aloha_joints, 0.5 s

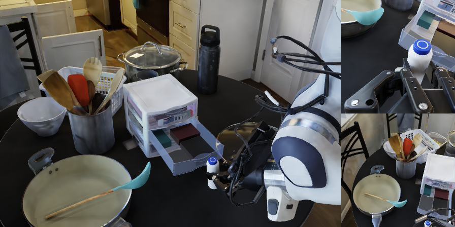R joints 0 -2 -18 -163 128 133 5, 443 -34 132, 79 34 -50, 49 -85 19, 29. Camera -49 302 702, 76 -33 -56, -40 -91 0
[0.002, -0.029, -0.322, -2.850, 2.235, 2.324, 0.081, 0.33]

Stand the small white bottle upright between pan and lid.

[-0.023, 0.222, -0.330, -2.816, 2.367, 2.116, 0.171, 0.00]
